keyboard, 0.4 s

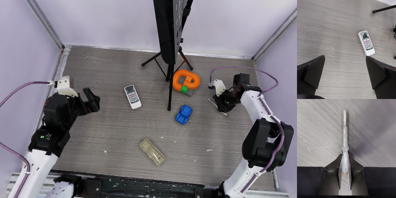R 375 876 327, -21 95 22, 75 1 66, 13. L -244 675 291, 9 48 87, 97 -26 4, 87. Camera 892, 1 92 40, 100 -1 0

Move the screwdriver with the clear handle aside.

R> f3 x13
